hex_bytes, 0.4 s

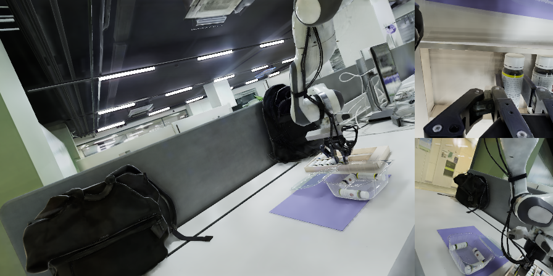R 477 356 868, 0 100 0, -60 0 80, 23. Camera 377, -2 5 100, 93 38 0

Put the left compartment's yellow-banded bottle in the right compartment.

7BE8345A17FD82C7EEFFF
